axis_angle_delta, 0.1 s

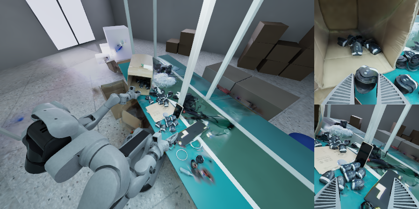R 356 -255 186, 92 1 -40, 14 -94 31, 119. L 677 284 96, 82 24 -51, 21 -97 -12, 52. Camera -2 -358 871, 59 33 -73, 50 -87 1

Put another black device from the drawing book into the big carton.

left position: 0.7 1.5 0.1; rotation: 0.12 -0.19 0.98 2.5; gripper: 4.9
